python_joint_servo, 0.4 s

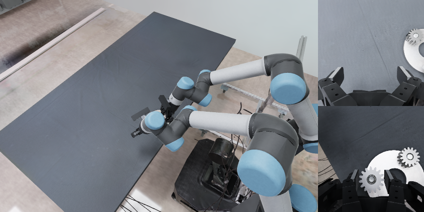R joints -165 -47 82 -145 -72 -40, 706 150 79, 24 37 -90, 84 -54 0, 40. L joints -184 -58 93 -151 -97 15, 747 301 132, 42 -15 -90, -35 -94 0, 85. Camera 368 709 1081, 33 -50 -80, -84 -55 0
right.servo_j([-2.884, -0.826, 1.429, -2.522, -1.263, -0.693])
right.gripper.move(0.040)
left.servo_j([-3.209, -1.008, 1.630, -2.639, -1.695, 0.257])
left.gripper.move(0.085)

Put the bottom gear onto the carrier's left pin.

right.servo_j([-2.884, -0.804, 1.434, -2.547, -1.262, -0.693])
right.gripper.move(0.000)
